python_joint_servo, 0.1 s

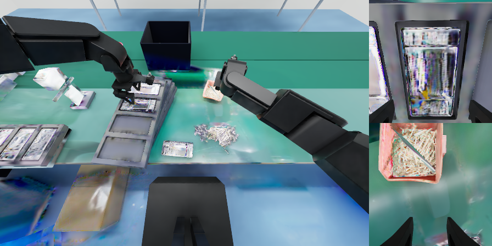R joints -48 22 61 -88 -33 -69 85, 636 -166 166, 39 -12 -91, -30 -95 -1, 34. L joints 89 -42 -108 83 66 -51 -58, 563 234 203, 0 0 -100, -99 10 0, 76. Torso joints 60. Base. Camera 217 23 573, 49 0 -87, 0 -100 0
right.servo_j([-0.836, 0.384, 1.056, -1.532, -0.577, -1.210, 1.481])
right.gripper.move(0.034)
left.servo_j([1.545, -0.733, -1.893, 1.442, 1.143, -0.888, -1.009])
left.gripper.move(0.076)
torso.move(0.060)
base.move(0.000, 0.000, 0.000)

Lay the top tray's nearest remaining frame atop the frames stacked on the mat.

left.servo_j([1.525, -0.733, -1.893, 1.431, 1.120, -0.888, -0.991])
left.gripper.move(0.077)
